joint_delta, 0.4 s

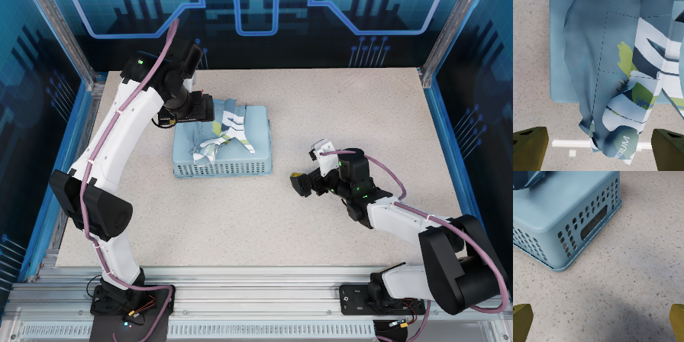R joints 21 75 26 17 -12 -7, 324 -142 101, 69 50 -52, 58 -82 -2, 93. L joints -24 105 118 -83 -5 -27, 369 155 262, 36 -5 -93, 4 -100 6, 70. Camera -171 -11 943, 50 1 -87, 0 -100 -1

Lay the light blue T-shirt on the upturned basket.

L509483486513515510501
